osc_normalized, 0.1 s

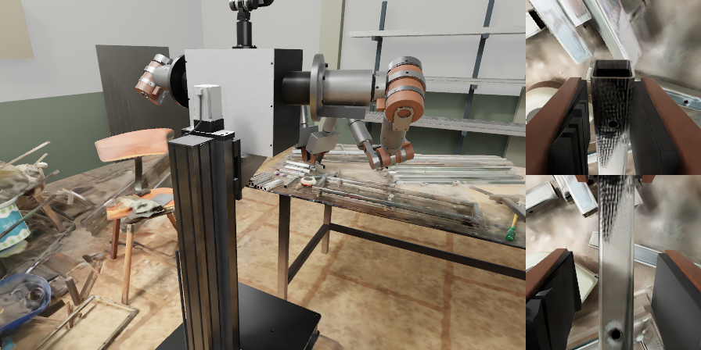R 469 -49 103, 15 32 -94, 91 -41 0, 31. L 493 7 99, -9 -19 -98, 91 -42 0, 16. Camera -874 -528 557, 81 46 -35, 49 -87 0

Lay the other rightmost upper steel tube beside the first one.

[0.003, 0.001, -0.008, 0.001, 0.008, -0.001, 1.00, -0.006, 0.006, -0.002, 0.011, 0.000, 0.001, 1.00]
